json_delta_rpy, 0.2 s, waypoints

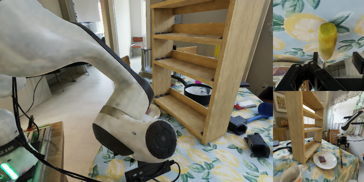R 410 -132 46, 0 68 -73, -100 3 2, 61. Camera 297 -529 490, 34 83 -43, 91 -40 -5

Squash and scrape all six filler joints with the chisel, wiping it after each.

{"arm": {"position": {"x": 8.7, "y": 1.0, "z": 4.3}, "rotation": {"roll": 9.8, "pitch": -1.3, "yaw": -0.5}, "grip": 0.72}}
